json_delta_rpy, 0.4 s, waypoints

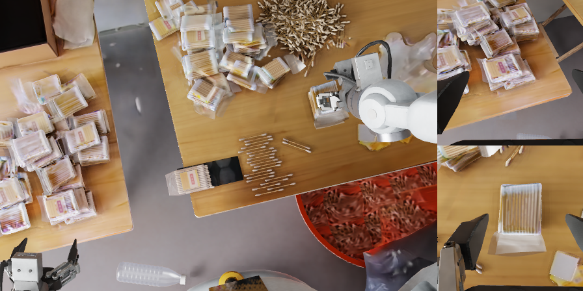R 480 -320 112, 43 0 -90, 1 -100 1, 77. L 292 337 175, 77 -21 -60, -25 -97 1, 98. Camera 110 38 1265, 26 -6 -96, -23 -97 0

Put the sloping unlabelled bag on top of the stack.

{"right": {"position": {"x": -22.9, "y": 3.7, "z": 30.5}, "rotation": {"roll": 0.3, "pitch": 0.2, "yaw": 0.1}, "grip": 0.79}}
